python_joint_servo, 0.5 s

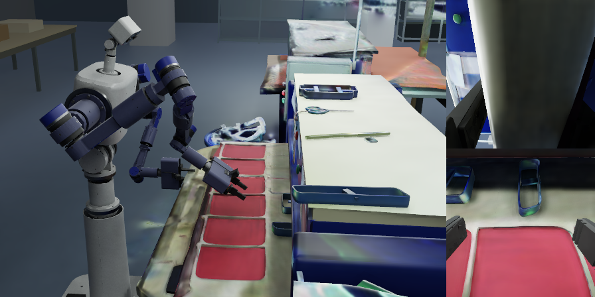R joints -132 -90 152 -120 60 77 129, 547 -186 216, 82 -1 -58, -2 -100 -1, 73. L joints 67 41 19 -95 84 99 -46, 275 401 23, 100 -2 0, 0 0 -100, 35. Base. Head -3 48. Camera 638 -1869 993, -9 94 -34, 100 10 0
right.servo_j([-2.312, -1.576, 2.649, -2.086, 1.042, 1.348, 2.258])
right.gripper.move(0.073)
left.servo_j([1.162, 0.708, 0.330, -1.664, 1.465, 1.734, -0.801])
left.gripper.move(0.035)
base.move(0.000, 0.000, 0.000)
head.move(-0.054, 0.838)

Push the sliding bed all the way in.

right.gripper.move(0.074)
left.servo_j([0.984, 0.719, 0.316, -1.643, 1.335, 1.592, -0.825])
left.gripper.move(0.000)
base.move(0.000, 0.000, -0.003)
head.move(-0.053, 0.837)
